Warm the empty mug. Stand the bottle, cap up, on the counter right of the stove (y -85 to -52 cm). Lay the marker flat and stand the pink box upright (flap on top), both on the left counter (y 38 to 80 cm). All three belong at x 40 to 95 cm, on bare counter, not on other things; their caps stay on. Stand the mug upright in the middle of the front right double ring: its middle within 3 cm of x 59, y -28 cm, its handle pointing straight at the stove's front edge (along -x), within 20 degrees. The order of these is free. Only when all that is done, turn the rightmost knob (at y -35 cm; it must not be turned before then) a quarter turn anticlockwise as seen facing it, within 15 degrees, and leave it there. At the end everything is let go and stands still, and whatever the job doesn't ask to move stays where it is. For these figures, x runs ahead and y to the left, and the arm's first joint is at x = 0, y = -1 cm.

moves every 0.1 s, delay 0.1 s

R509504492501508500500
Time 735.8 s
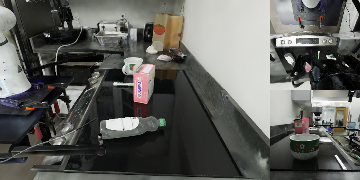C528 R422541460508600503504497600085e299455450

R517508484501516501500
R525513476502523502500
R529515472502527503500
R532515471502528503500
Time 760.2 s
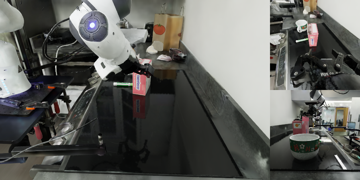C528 R505571414529564572593498464085e395467417

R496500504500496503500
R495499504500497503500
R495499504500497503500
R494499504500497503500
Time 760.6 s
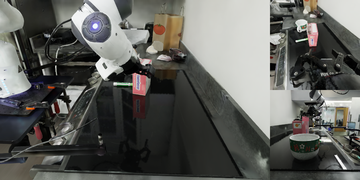C528 R505571414528564572594498465085e395468417

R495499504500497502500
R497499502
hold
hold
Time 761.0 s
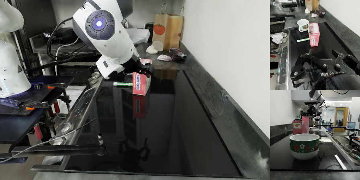C528 R504571415525565572595500468085e395468417

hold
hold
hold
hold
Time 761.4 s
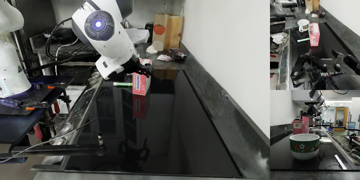C528 R504571415525564572595500467085e395468416

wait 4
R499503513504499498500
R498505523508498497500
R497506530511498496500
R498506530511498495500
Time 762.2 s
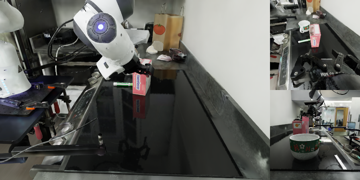C528 R504572419523561576595502470085e396469416

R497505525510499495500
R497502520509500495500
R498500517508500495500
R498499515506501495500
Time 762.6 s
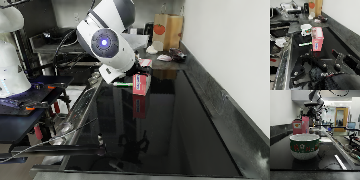C528 R503574426522554581596502472085e397471415

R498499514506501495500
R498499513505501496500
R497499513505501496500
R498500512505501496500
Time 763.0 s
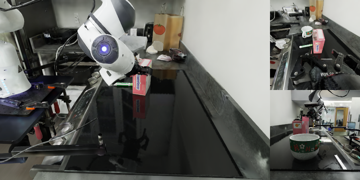C528 R503574429522551583596502473085e397472414

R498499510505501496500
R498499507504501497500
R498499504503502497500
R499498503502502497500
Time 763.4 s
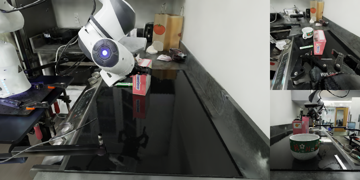C528 R502574431522549584596502473085e398472414

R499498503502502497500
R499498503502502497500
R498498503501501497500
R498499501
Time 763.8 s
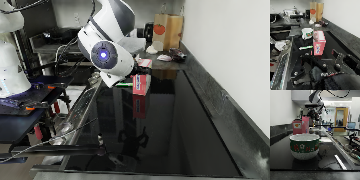C528 R503574431524547585596501473085e398472414

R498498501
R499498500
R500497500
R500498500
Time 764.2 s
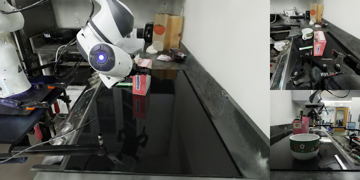C528 R502574431525546585596500473085e397472414

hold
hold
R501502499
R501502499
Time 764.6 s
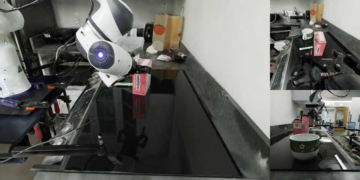C528 R502573431525547585596499472085e397471414

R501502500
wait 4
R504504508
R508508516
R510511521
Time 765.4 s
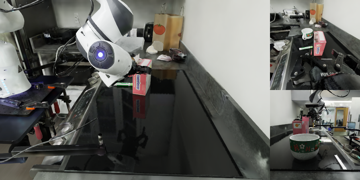C528 R503574432525547585596499472085e397471415

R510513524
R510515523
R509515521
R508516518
